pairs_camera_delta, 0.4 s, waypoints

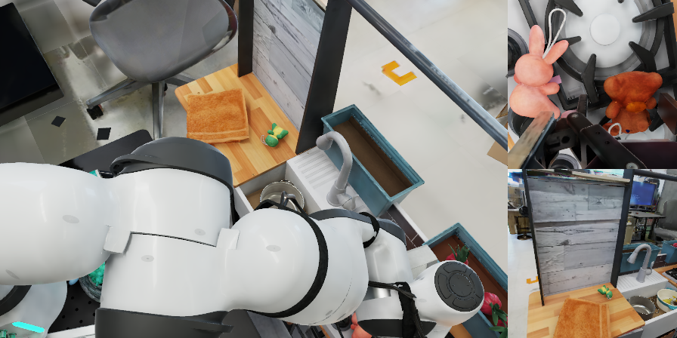R 316 317 878, 10 45 89, 95 -32 6, 70. Camera 1080, 0 -52 -85

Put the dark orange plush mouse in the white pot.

position x=+8 y=+4 z=+4 rotation rx=-0.8 ry=+1.2 rz=-1.3 grip=-45
